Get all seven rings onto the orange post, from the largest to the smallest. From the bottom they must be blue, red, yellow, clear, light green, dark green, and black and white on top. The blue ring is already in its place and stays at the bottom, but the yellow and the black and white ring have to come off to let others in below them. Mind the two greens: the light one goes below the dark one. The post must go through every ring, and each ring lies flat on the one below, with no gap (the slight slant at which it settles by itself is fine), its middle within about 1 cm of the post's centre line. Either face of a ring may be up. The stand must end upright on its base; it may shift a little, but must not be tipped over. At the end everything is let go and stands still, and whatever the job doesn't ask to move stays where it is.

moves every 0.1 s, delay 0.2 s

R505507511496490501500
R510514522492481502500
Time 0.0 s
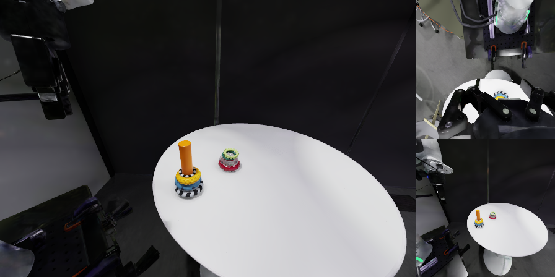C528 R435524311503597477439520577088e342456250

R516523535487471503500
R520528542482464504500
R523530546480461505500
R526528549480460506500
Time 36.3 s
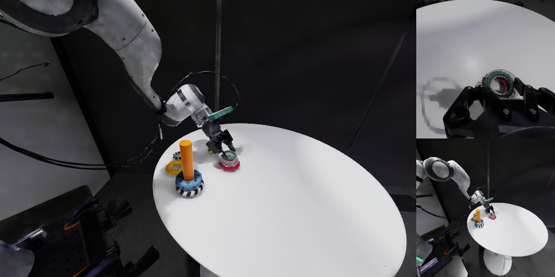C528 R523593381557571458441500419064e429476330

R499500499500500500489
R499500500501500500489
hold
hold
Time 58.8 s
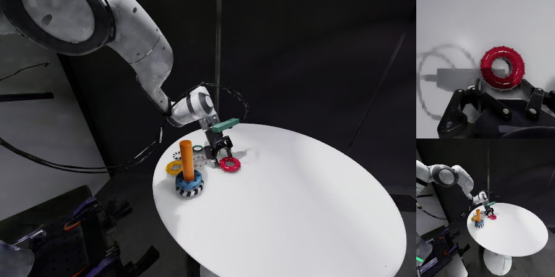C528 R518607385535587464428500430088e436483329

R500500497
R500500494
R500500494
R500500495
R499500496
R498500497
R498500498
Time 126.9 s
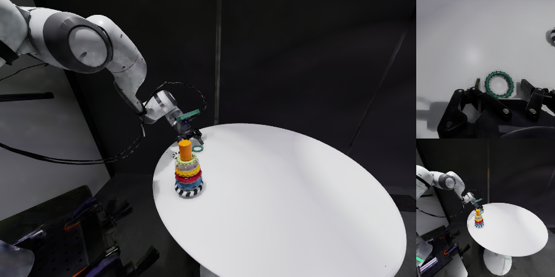C528 R486606413558570459442500419088e419490347

hold
R498501499
R498500499
hold
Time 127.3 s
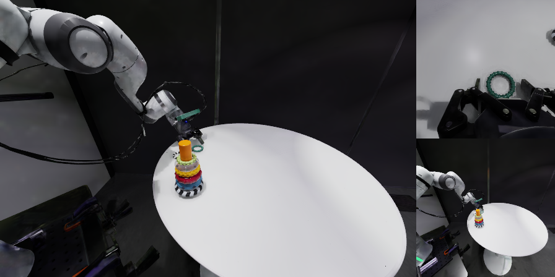C528 R486606414558571459442500419088e419491347

hold
hold
R500499498
R500499498
R500499499
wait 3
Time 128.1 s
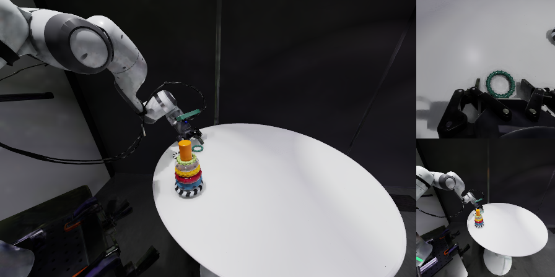C528 R486606414557571459441500419088e419491347

hold
hold
R500500500500500500464
R500500500500500501464
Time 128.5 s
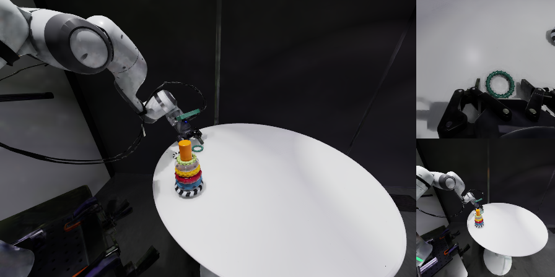C528 R486606414557571458441500419088e419491347

R500500500500500501466
R500500500500500501477
R499500499500500501488
R499500499500499501489
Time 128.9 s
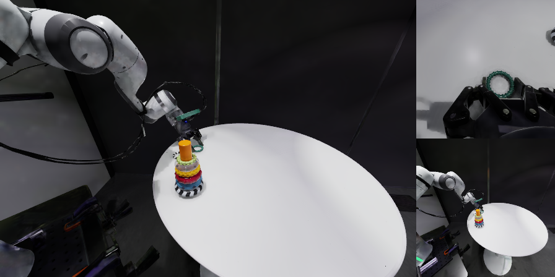C528 R486606414557571458441500419064e419491347

R499500499500499501489
R499500499500499500489
hold
hold
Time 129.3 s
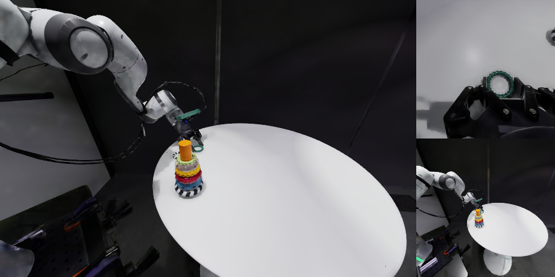C528 R486606414557571458441500419063e419491347

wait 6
R499485499
R499469499
R499447487
R499429475
R497422455
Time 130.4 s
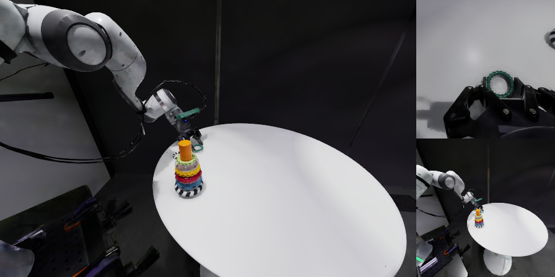C528 R486603414558570459442500418063e419487345

R494421440
R491424430
R489427427
R488429428
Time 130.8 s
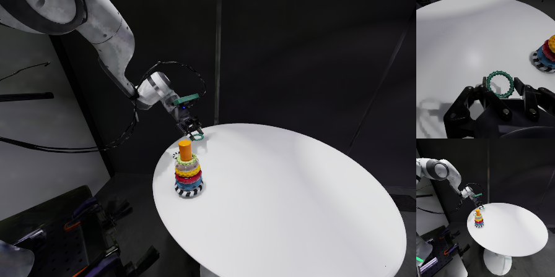C528 R487582405559570459443501418063e415471336

R488430430
R488436428
R488442427
R489463427
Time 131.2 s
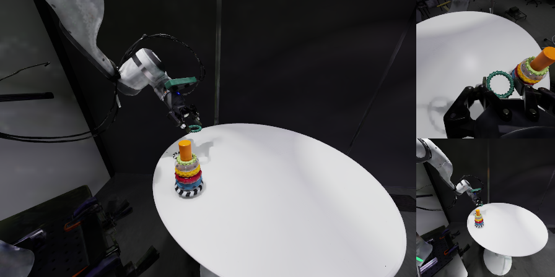C528 R486562385559569458442500419063e408454319

R490480429
R491498438
R493508449
R496508464
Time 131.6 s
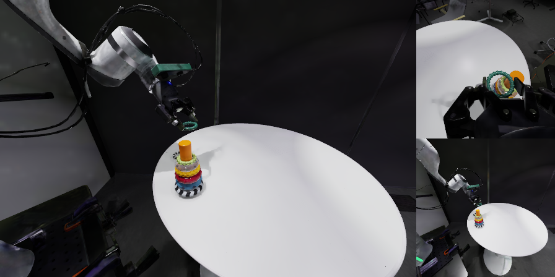C528 R484552363558569457442499419063e397443302

R500505476
R504498489
R507493498502500498490
R508490503503500498490
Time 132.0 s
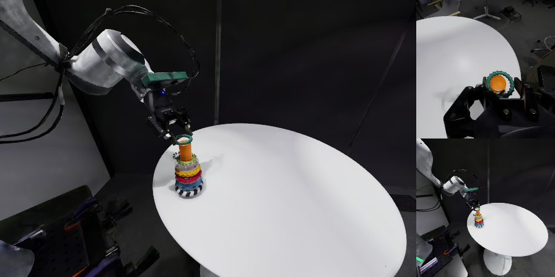C528 R480557350556571457442497419063e392441296

R509490506503500497490
R509490506503500498490
R509490506502500498490
R509491505
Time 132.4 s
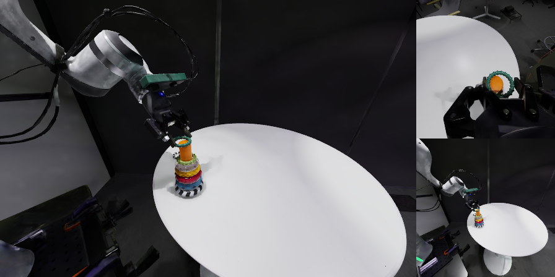C528 R480557349556571458442497419063e391441295

R507493505
R505496504
R503499503
R502501502
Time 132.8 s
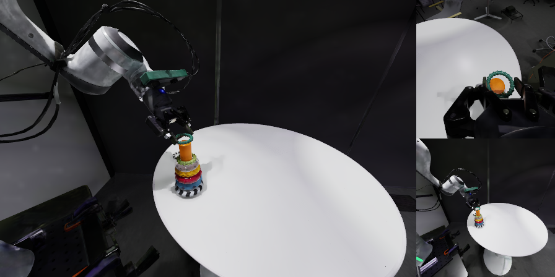C528 R482555350557571459442500419063e391441294

R501502501
R501502501
R501502500
R501502500
R501502500
R500502501
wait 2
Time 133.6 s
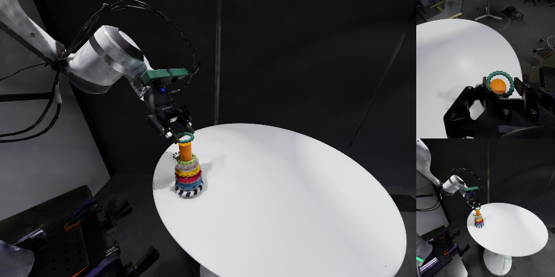C528 R482555350557571459442500419063e391441294

hold
hold
hold
hold
